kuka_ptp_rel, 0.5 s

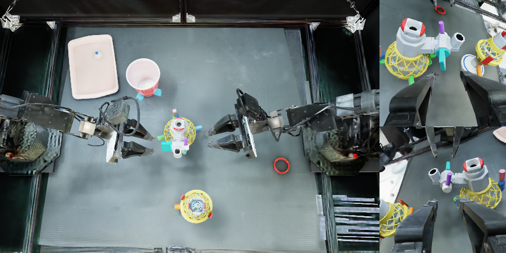R joints -6 -12 62 -25 -37 37, -23 -75 156, -17 94 -29, 93 6 -35, 24. L joints -1 -13 60 21 -21 -41, -36 85 140, -15 -88 -44, -92 -4 39, 29. Camera -207 -15 934, 27 -1 -96, 0 -100 1

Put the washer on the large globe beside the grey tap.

R: GRIP(24.2)
L: PTP_REL {A1 0.05, A2 -0.07, A3 0.05, A4 0.16, A5 0.02, A6 -0.13}
L: GRIP(29.6)
